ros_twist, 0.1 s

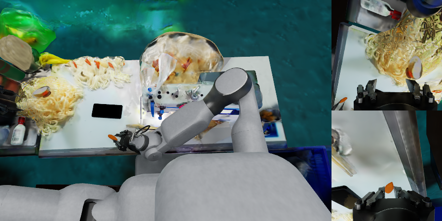R 251 270 24, 24 66 -71, -94 34 0, 18. L 377 609 210, 11 -32 -94, 94 34 0, 64. Camera 106 29 945, 28 -1 -96, -4 -100 0

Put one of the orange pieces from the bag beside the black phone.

right_twist: {linear: {x: -0.004, y: 0.021, z: -0.022}, angular: {x: 0.00, y: 0.00, z: 0.00}}
right_gripper: {position: 0.004}
left_twist: {linear: {x: 0.000, y: 0.000, z: 0.000}, angular: {x: 0.00, y: 0.00, z: 0.00}}
left_gripper: {position: 0.064}
